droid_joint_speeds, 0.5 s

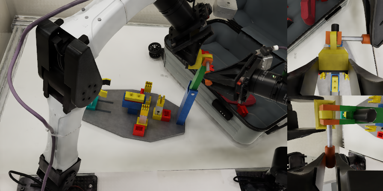R joints 56 40 43 -20 10 82, 158 -59 290, 67 68 -28, -6 -33 -94, 15. L joints -43 104 120 -75 39 46, 229 -27 303, -13 -73 -67, -99 17 0, 46. Camera -252 190 710, 63 -15 -76, -8 -99 13

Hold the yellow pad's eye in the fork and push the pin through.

[0.00, 0.00, 0.00, 0.00, 0.00, 0.00, 1.00, -0.02, 0.03, 0.02, 0.03, -0.06, -0.09, 0.98]
